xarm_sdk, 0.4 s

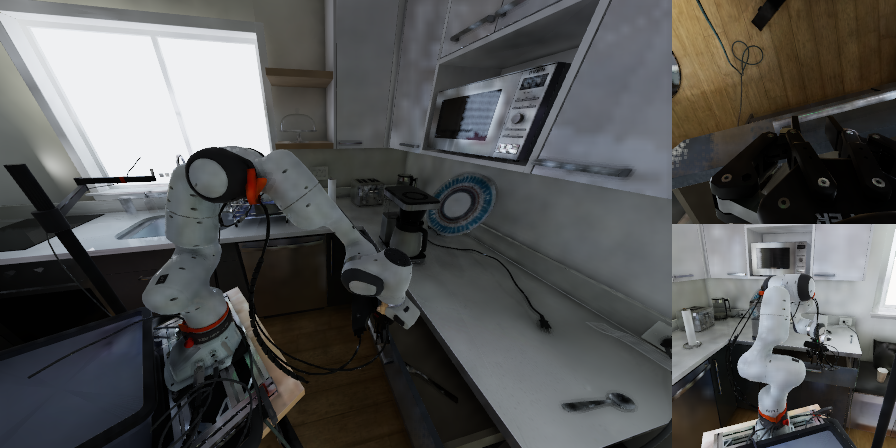R 391 -391 -3, 1 6 -100, 73 68 5, 34. Camera 14 -583 619, 61 65 -45, 73 -69 0
arm.set_servo_cartesian([390.6, -390.8, -3.5, 177.3, -2.3, 133.0])
arm.set_gripper_position(334)

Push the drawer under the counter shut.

arm.set_servo_cartesian([381.7, -345.2, -67.1, 179.8, -3.6, 147.3])
arm.set_gripper_position(336)
